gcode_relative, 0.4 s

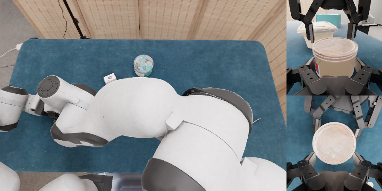R 336 285 65, 2 1 -100, 100 7 2, 76. L 336 326 24, -15 -96 -23, -99 15 0, 78. Camera 143 3 845, 36 2 -93, 6 -100 0

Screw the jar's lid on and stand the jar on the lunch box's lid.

T1 G91 G1 X-7.2 Y1.4 Z0.9 A-0.3 B0.2 C-15.7 S36.8
T2 G91 G1 X0.0 Y0.0 Z0.0 A0.0 B0.0 C0.0 S38.3
